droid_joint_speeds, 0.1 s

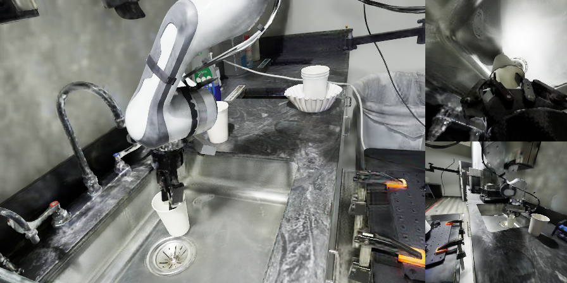R joints 18 44 -14 -107 38 154 -76, 652 63 -48, 13 15 -98, -76 65 -1, 55. Camera 267 525 418, 40 -79 -47, -92 -37 -16

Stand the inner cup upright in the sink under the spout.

[-0.01, 0.00, 0.00, 0.01, 0.00, 0.00, -0.02, 0.58]
